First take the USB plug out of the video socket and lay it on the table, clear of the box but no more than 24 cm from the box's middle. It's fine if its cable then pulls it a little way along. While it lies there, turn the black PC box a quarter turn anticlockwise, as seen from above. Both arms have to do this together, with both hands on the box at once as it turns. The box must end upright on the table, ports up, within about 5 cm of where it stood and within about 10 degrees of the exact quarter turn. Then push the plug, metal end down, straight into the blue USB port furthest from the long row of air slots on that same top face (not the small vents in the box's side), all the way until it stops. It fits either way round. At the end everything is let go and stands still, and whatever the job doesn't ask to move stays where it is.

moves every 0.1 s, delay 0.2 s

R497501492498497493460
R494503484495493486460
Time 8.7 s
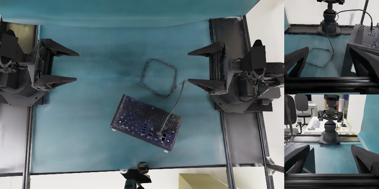C579 R538622293400491502502497600073 L455632296600508497498496400073

R492499478494491482472
R490497478495491481491
R490497479495492480500
R490497479494492479500
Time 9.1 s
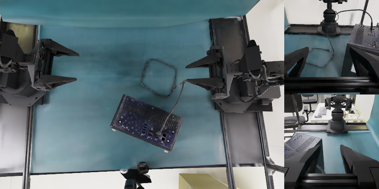C579 R536624286401512494494502600032 L455632296600508497498496400073

R490496479493493479500
R491496479494493479500
R491497478495494479500
R491496479495495480500
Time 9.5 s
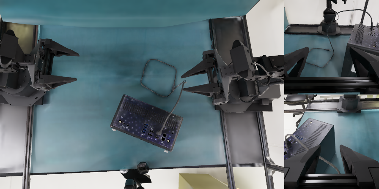C579 R533626279409538484486510599032 L455632296600508497498496400073

R491496479496496480500
R492495480496496480500
R492495480496496479500
R492495480496497479500
